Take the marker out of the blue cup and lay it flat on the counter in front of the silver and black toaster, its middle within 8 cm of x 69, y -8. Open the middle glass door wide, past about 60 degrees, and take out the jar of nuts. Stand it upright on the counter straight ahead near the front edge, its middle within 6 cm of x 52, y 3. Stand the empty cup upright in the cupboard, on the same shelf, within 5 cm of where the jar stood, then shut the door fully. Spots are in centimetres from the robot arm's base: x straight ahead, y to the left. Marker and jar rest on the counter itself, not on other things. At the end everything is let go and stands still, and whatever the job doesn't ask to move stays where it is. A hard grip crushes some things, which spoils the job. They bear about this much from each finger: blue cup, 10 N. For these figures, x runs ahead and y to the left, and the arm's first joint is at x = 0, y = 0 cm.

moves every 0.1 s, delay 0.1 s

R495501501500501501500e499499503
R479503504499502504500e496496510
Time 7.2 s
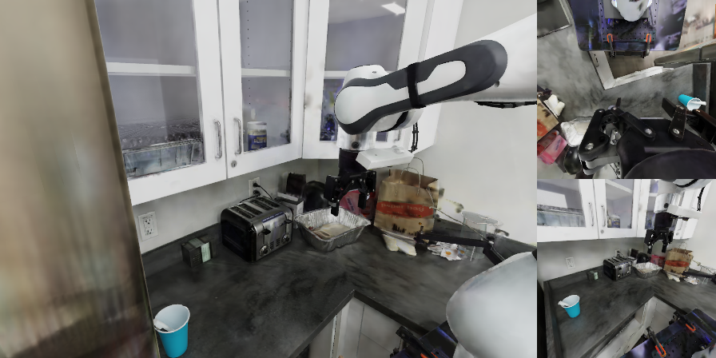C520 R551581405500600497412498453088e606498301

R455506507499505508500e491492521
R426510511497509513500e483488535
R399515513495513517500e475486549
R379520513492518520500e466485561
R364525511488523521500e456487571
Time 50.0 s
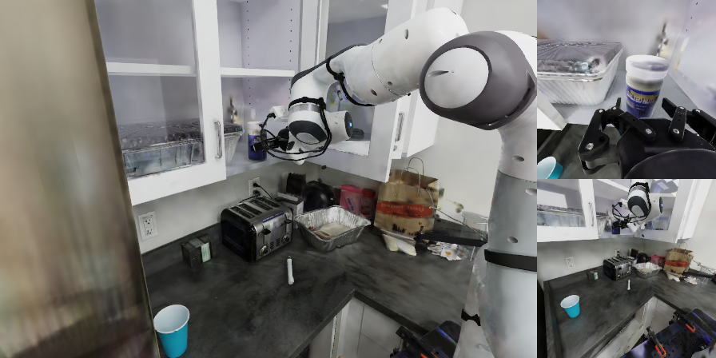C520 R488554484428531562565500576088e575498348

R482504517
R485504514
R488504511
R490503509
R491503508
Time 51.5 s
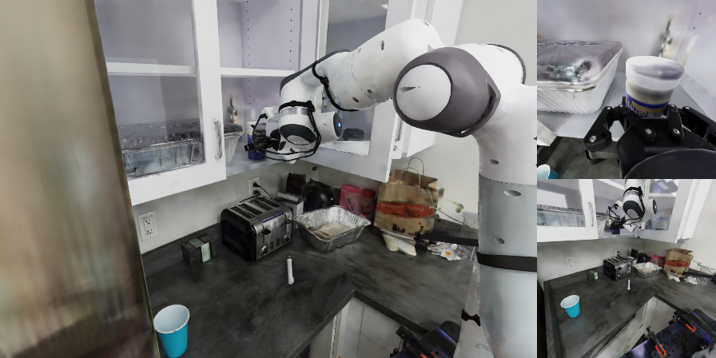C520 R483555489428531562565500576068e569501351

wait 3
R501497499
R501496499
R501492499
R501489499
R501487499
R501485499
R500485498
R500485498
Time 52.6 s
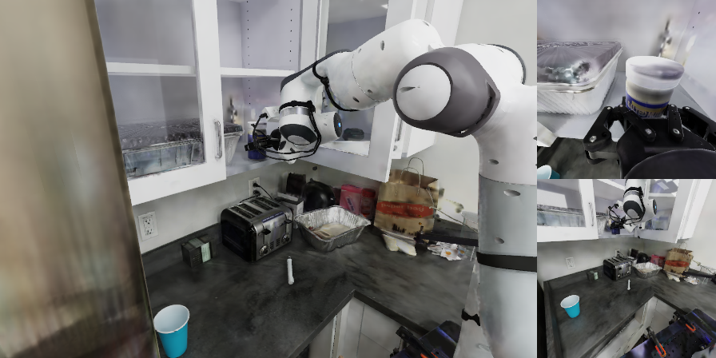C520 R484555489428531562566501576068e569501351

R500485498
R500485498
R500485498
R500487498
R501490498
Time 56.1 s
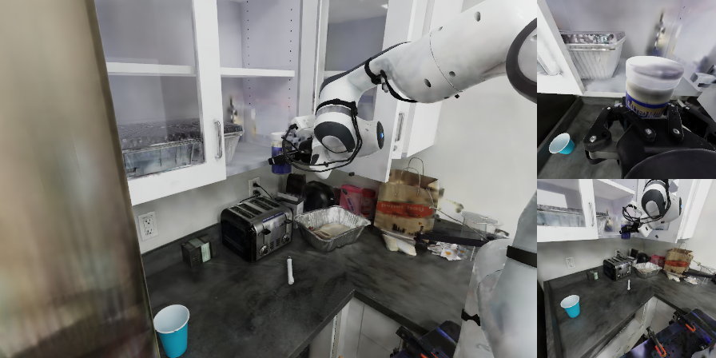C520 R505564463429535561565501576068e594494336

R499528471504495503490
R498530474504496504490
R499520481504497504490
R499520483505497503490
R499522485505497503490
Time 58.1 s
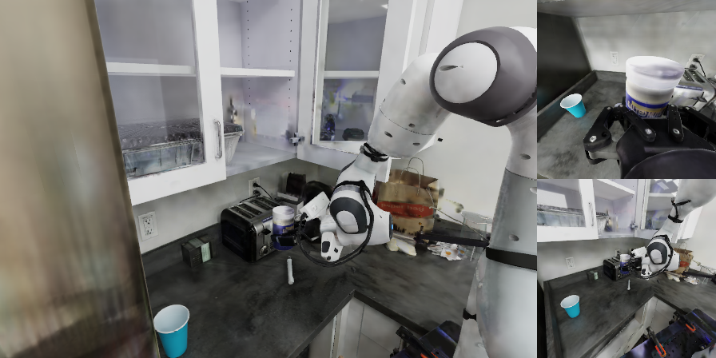C520 R506617440420535548553503585068e579498348

R511532509505500502490
R511537509505499502490
R510529510505500502490
R510532510505499502490
R508534512506498502490
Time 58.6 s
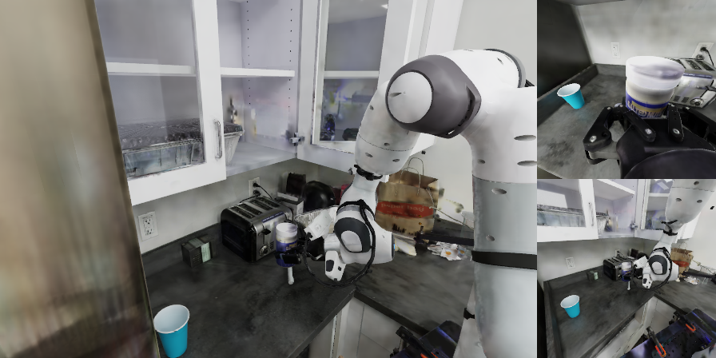C520 R508633439418535546550504587068e568504358

R508538513506497502490
R508532512505498501490
R507535511505497501490
R505537510505495501490
R504541510505494502490
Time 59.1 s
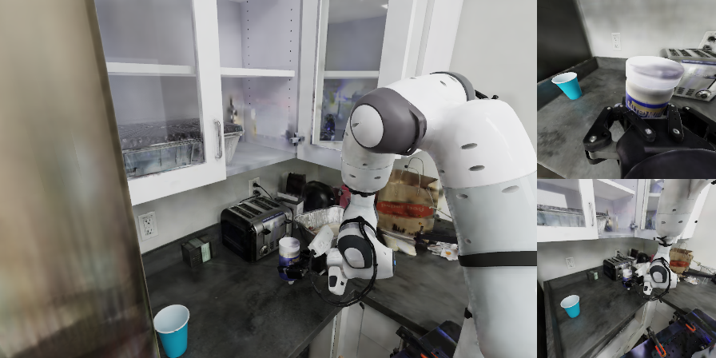C520 R511646439417534543547503588068e559513366

R504533509504495502490
R504536509504495502490
R503538508504494502490
R502537508504494502490
R503537507504495503490
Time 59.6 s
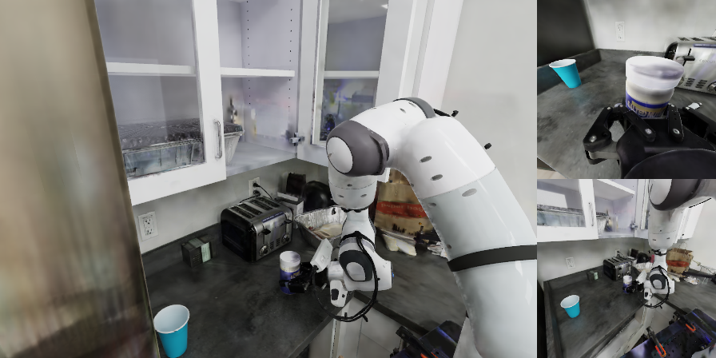C520 R511662440414534537540503591068e552526377

R503536507504495503490
R502530506504497503490
R502523506504498503490
R502514506504499503490
R502507506505500503490
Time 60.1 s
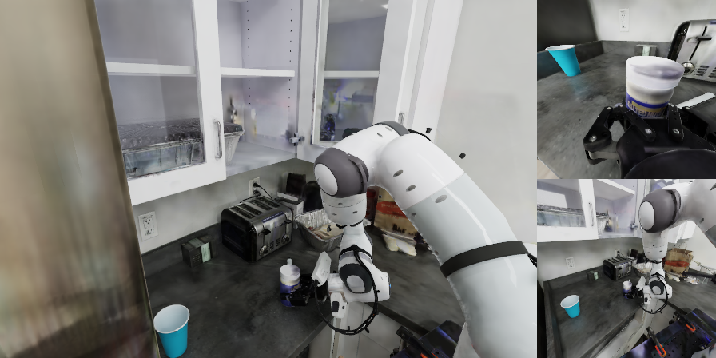C520 R512675440412535533536503593068e548537383

R502500507505500503490
R503500506504501502490
R504500504504501502490
R504500504503501502490
R505500503503501502519
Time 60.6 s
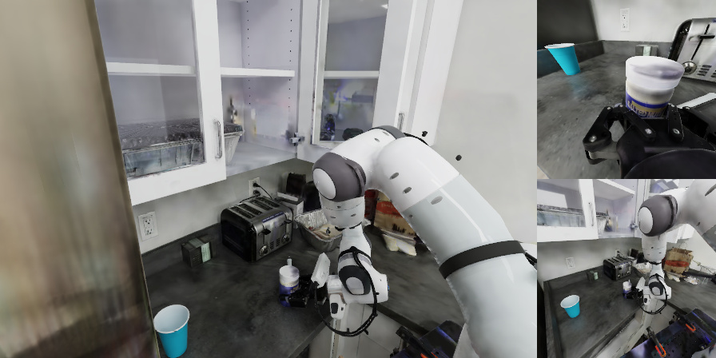C520 R511675441412533533536502593068e548539384

R505500503503501502519
R505500503503501502519
R504501502502501501513
R503503500
R500503498
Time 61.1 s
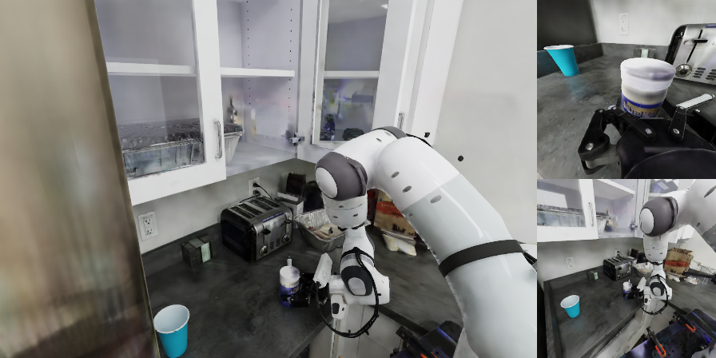C520 R512674442411530535537500593088e550540386

R498502498
R498501499
hold
hold
hold
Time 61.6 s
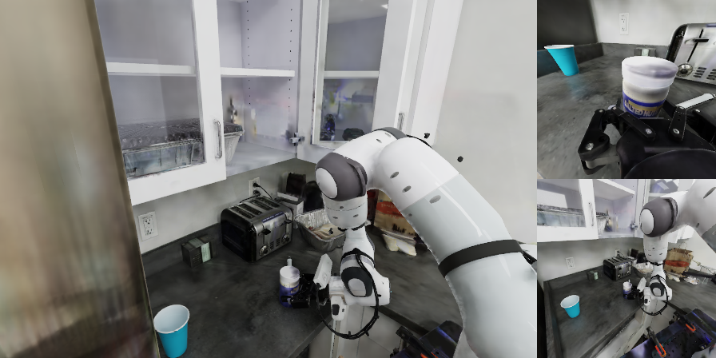C520 R512674442411530535536500593088e550540386

hold
R505499498
R509498496
R521493491
R533488486
R539481476
R540475470
R530474472
R516469466
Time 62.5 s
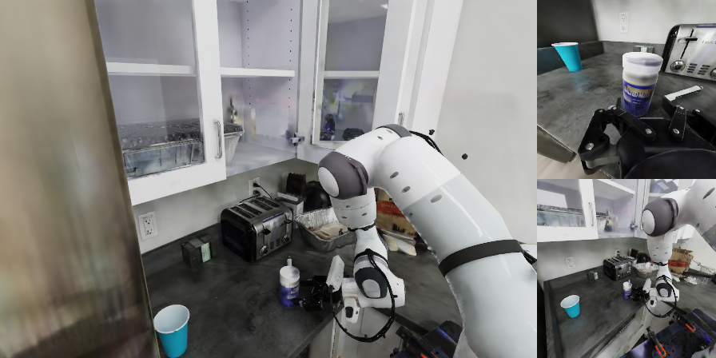C520 R524673436412532535537500593088e552538386

R504466461
R498468461
R493469462
R490472465
R489475469
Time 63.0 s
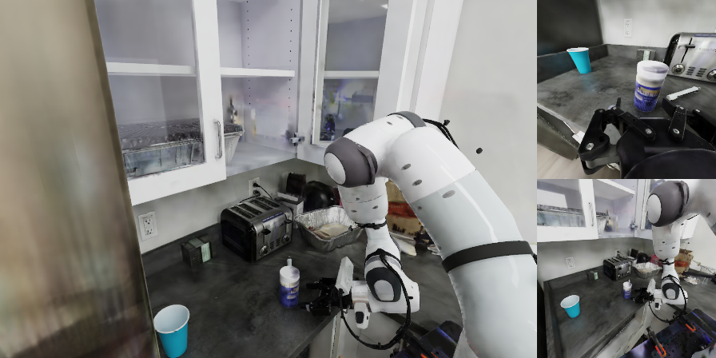C520 R525667427412532535537500593088e554531383

R490478474
R492481479
R494483483
R497486488
R498488490
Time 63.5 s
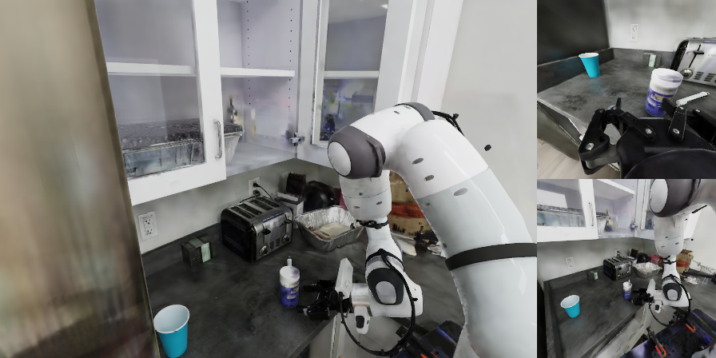C520 R522662418410530533535501594088e555526379

R498489491
R497489490
R496489489
R497490491
R498491493
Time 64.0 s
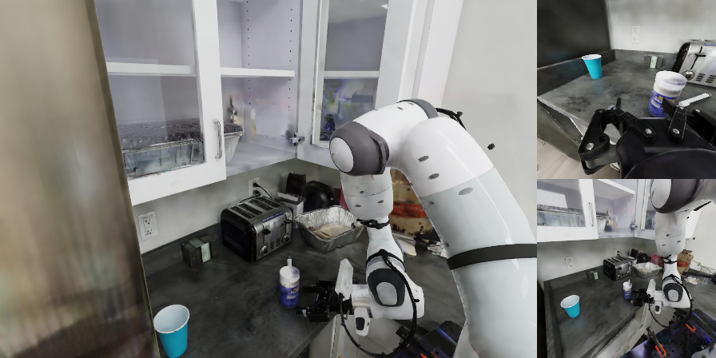C520 R521661416410530533535501594088e555524378

R500493496
R501494497
R501494498
R501494498
R500494498
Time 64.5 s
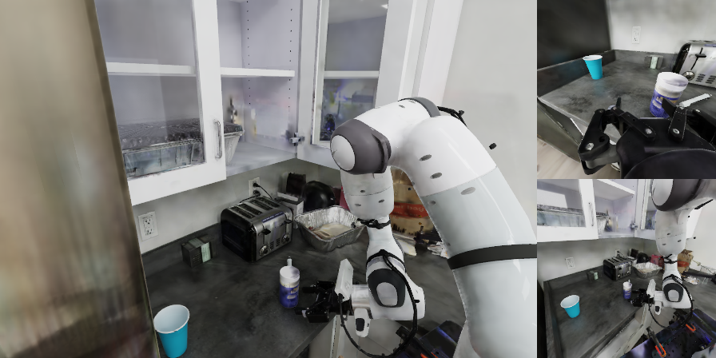C520 R521660415411530534535501594088e556523377

R500495498
R500497499
hold
hold
R500502501
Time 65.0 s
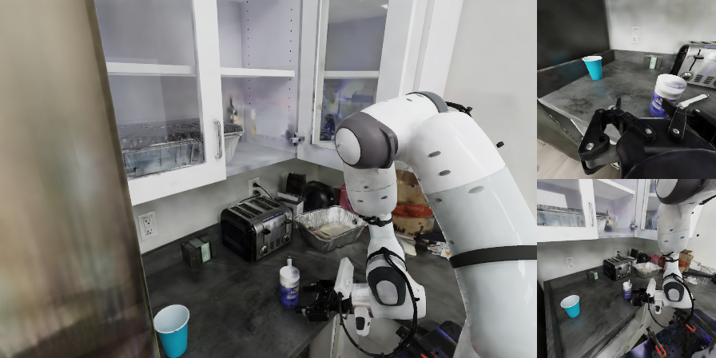C520 R521658414411531535537500593088e557521375

R500502501
R500502501
R500502501
R500502501
R500502501
R500502501
R495504500e498503502
R482510498500496499500e496506504
R462517494500493498500e493510506
R439523490500489498500e491515509
R418526485500486499500e489519512
R401524479501485500500e488523514
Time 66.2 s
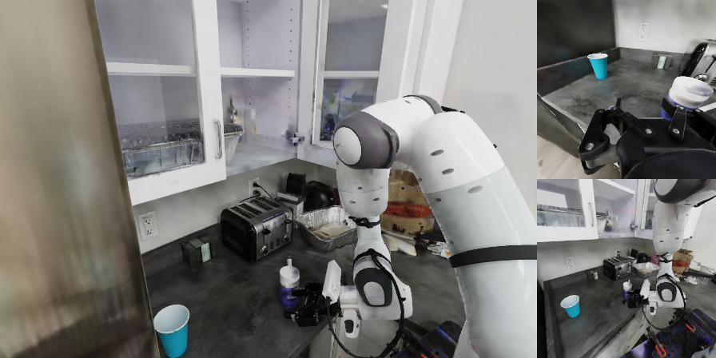C520 R505662410409533526528499596088e555522375

R391519474501486502500e488525516
R388510470500487504500e490525516
R391501469500489505500e492524516
R403493472500491505500e495522515
R421490480500494505500e497519514
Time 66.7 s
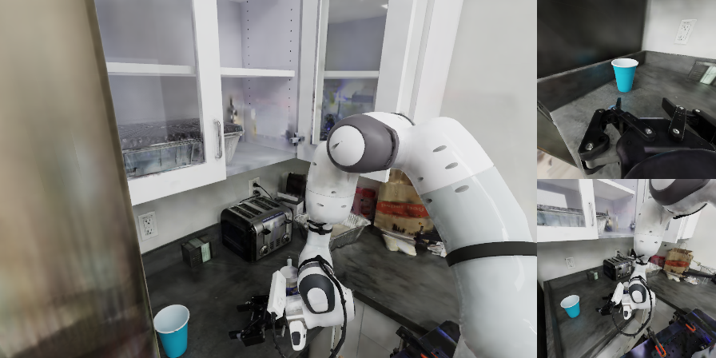C520 R468663396405530510510499599088e551527377

R447492490499497504500e499516513
R472499500e501513512
R490504506
R499506509
R501506508
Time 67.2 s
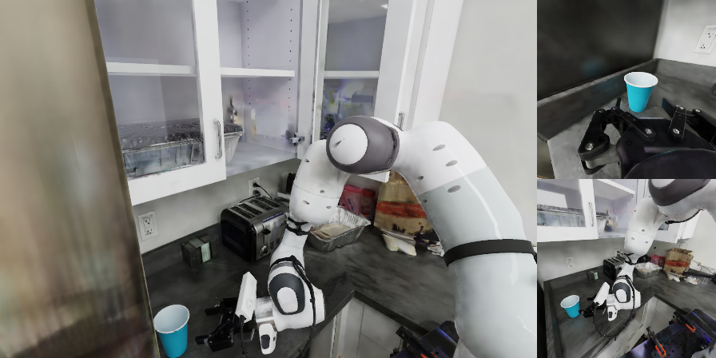C520 R450660390404527505505500600088e550530378

R500505506
R499504505
R499503504
R499502502
R500501501
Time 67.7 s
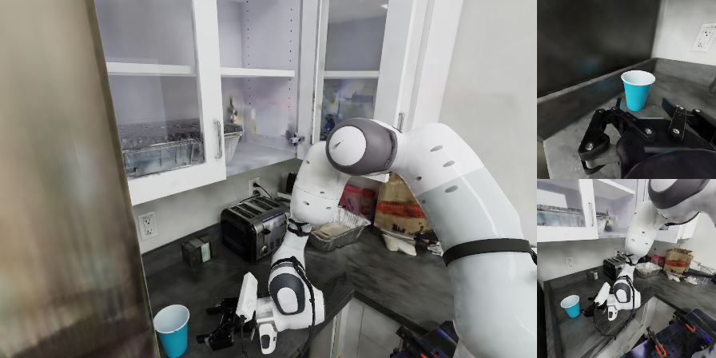C520 R451661391404526506506501600088e550531380

hold
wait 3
R497502499
R495505500
R486513501501500501500
R479521501
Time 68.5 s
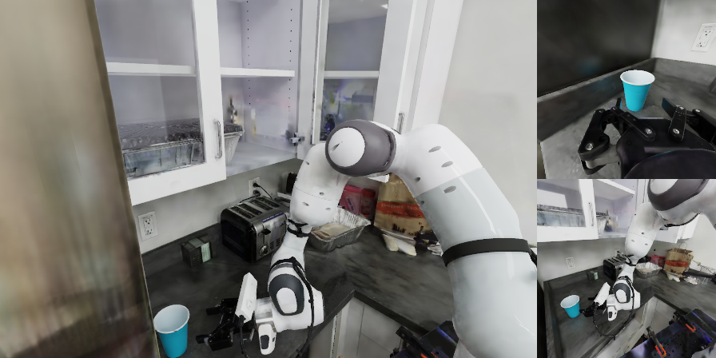C520 R449662392404526506506500600088e549533381

R470528501
R464532501500500501500
R462529502
R463525503
R466519503
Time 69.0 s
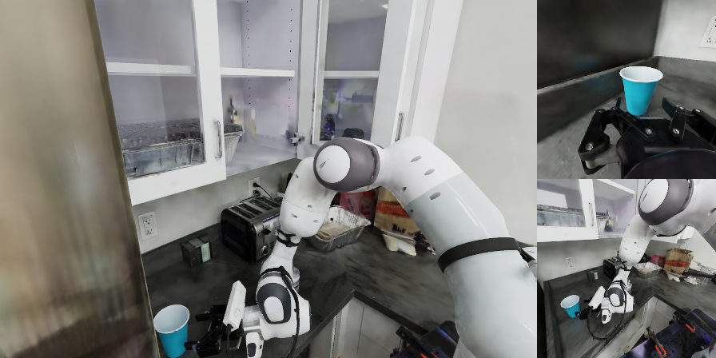C520 R439669392403524506506500600088e544542383

R468514503
R470511503
R472509503
R478508502
R483508501
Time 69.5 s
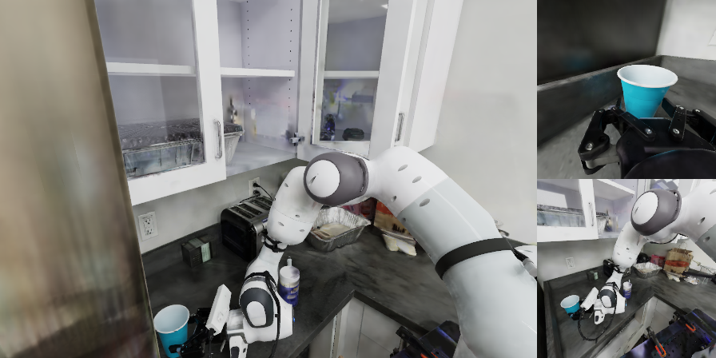C520 R430671393403523506506499600088e540548382

R489507500
R494506500
R497506500498501499494
R498505500498501499494
R498504499
